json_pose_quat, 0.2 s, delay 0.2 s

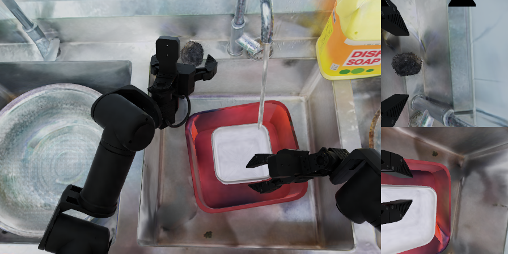R 349 -94 173, 1 58 -81, 99 10 9, 45. L 642 80 325, 81 -12 -58, -14 -99 0, 108. Camera 145 13 1100, 35 7 -93, 2 -100 -7
{"right": {"position": [0.349, -0.094, 0.173], "rotation": [0.198, -0.627, -0.716, -0.233], "gripper": 0.045}, "left": {"position": [0.642, 0.080, 0.325], "rotation": [0.034, 0.886, -0.061, 0.458], "gripper": 0.108}}

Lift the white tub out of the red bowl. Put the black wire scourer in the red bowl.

{"right": {"position": [0.347, -0.087, 0.141], "rotation": [0.199, -0.628, -0.715, -0.234], "gripper": 0.044}, "left": {"position": [0.664, 0.076, 0.291], "rotation": [0.034, 0.887, -0.062, 0.456]}}
